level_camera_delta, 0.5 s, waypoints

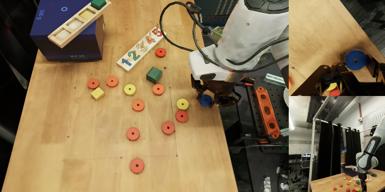R 188 533 259, 0 100 0, 77 0 -64, 36. Camera 554, 0 89 45, 100 0 0

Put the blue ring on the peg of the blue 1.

R338462596500500500464
